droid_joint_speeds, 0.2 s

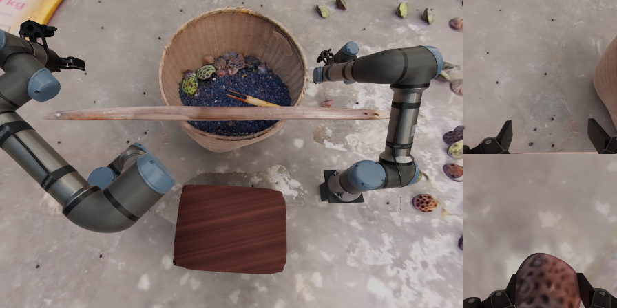R joints -85 -139 -95 -26 98 -37, 700 -550 85, 16 16 -97, 68 -74 -1, 70. L joints -45 -54 -110 -86 71 41, 374 579 619, 47 0 -88, 1 -100 1, 88. Camera -227 19 1324, 34 -1 -94, -3 -100 0

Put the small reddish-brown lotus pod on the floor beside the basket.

[0.00, -0.17, 0.05, 0.12, -0.01, 0.00, 0.66, 0.00, 0.00, 0.00, 0.00, 0.00, 0.00, 0.00]
